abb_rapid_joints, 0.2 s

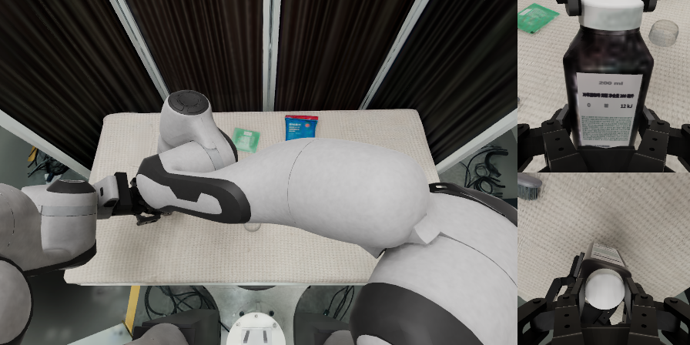R joints 1 24 46 -115 5 140 47, 417 235 191, -13 34 -93, -80 -59 -11, 36. L joints 13 6 11 -150 -68 125 106, 402 279 97, 26 -70 -67, -94 -35 0, 57. Camera 163 -11 886, 39 2 -92, 4 -100 0
T_ROB_R: MoveAbsJ [1.1,23.8,45.8,-114.9,5.0,140.4,46.9], vmax, fine, tool0;
T_ROB_R: g_MoveTo 36.0;
T_ROB_L: MoveAbsJ [13.2,6.1,11.4,-150.4,-67.9,125.2,105.7], vmax, fine, tool0;
T_ROB_L: g_MoveTo 57.0;

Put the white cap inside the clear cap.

T_ROB_R: MoveAbsJ [-1.0,24.3,48.0,-115.4,3.9,140.9,36.6], vmax, fine, tool0;
T_ROB_R: g_MoveTo 0.1;
T_ROB_L: g_MoveTo 17.3;
